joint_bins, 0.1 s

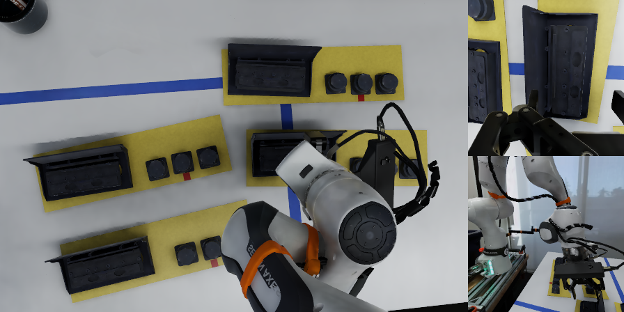R joints -15 15 5 -151 23 182 -120, 466 -115 118, 27 -3 -96, -96 7 -27, 80. Camera 458 72 966, 5 -7 -100, -11 -99 6

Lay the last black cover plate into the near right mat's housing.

128 128 128 128 128 128 128 233
